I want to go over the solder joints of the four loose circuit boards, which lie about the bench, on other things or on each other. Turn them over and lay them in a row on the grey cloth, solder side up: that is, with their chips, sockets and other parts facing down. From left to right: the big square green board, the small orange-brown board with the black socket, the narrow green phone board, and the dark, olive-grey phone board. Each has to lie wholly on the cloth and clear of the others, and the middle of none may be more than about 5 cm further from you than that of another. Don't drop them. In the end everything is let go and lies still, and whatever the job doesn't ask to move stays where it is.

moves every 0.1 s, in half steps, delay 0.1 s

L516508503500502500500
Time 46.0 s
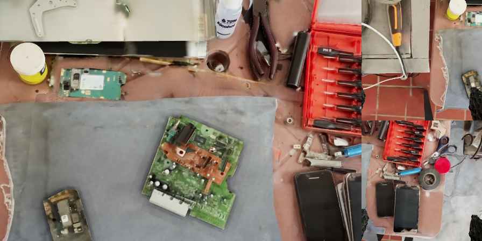C572 R603645289500589545600500499094 L425647287499590544600501500094

L531516508498504500500
L554526514498508502500
L565528521500508502500
L571530524500508502500
L569530525502504502474
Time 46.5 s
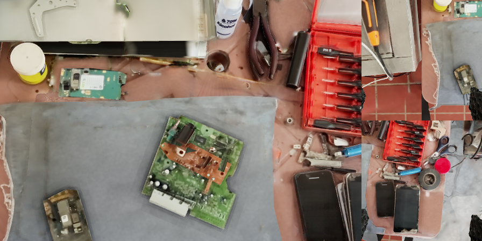C572 R603645289500589545600500499094 L436653288503592539600500491094

L568532529502502500474
L567536531502502500486
L549530530502500500500
L551530530502500502485
L557532531502502502485
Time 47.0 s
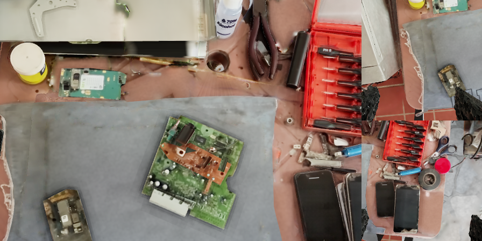C572 R603645289500589545600500499094 L450660291506593536599500484065

L571540532500506502492
L556534529
L554534528500502500500
L558534529502502500500
L570542529500506500500
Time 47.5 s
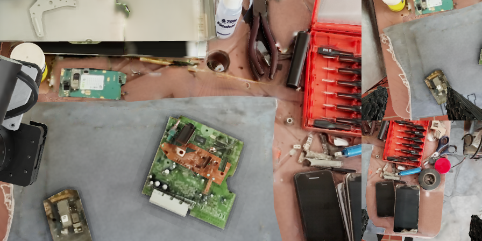C572 R603645289500589545600500499094 L462667294507594533598501478054

L558538525
L558538527500504502500
L560538528500504502500
L572544530500506502500
L560532528
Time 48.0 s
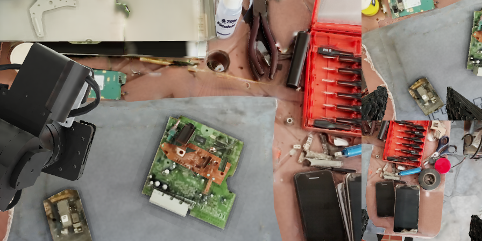C572 R603645289500589545600500499094 L475676297508595529596501471054

L561526530504504499500
L565524533505506497500
L577530535504508499500
L567524533504506499500
L567524533505506497500
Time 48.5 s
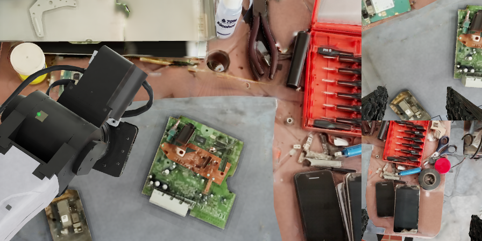C572 R603645289500589545600500499094 L487686300508597525594501465054

L569524533505506497500
L579530535503508496500
L568528529503506496500
L564528526501506496500
L559522523501504496500
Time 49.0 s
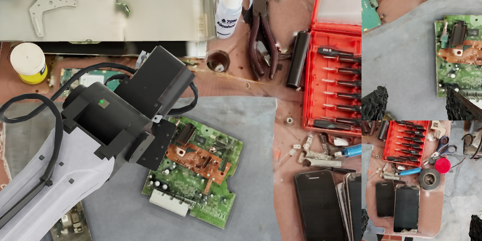C572 R603645289500589545600500499094 L499694303509597522591501459054

L560518526503506496500
L555520519501506496500
L546516515
L536510513
L534506513501502496500
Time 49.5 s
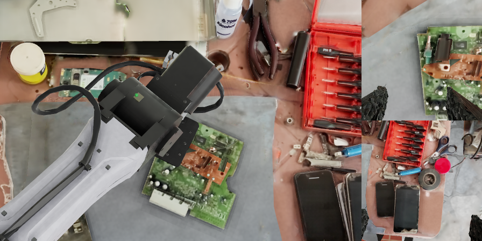C572 R603645289500589545600500499094 L506698306510597522590501456054

L533506510
L533506510501502496500
L529510508499502496500
L529510508
L529508510499502496500
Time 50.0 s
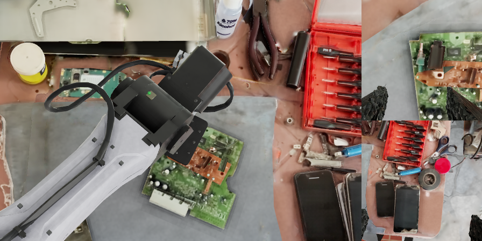C572 R603645289500589545600500499094 L510701307510597521589501455054

L525504507
L521500506
L518500503
L518498503
L518500503
L516500503
